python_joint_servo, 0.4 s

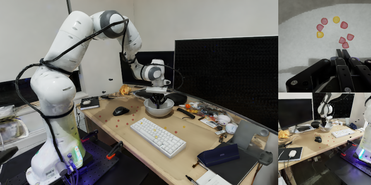R joints -10 35 0 -108 -1 144 -25, 624 -114 42, 0 -1 -100, -26 97 -1, 7. Camera -217 -560 503, 76 56 -34, 58 -81 -4
arm.servo_j([-0.171, 0.611, -0.007, -1.889, -0.024, 2.511, -0.439])
arm.gripper.move(0.007)

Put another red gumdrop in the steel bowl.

arm.servo_j([-0.173, 0.604, -0.005, -1.896, -0.021, 2.510, -0.441])
arm.gripper.move(0.003)
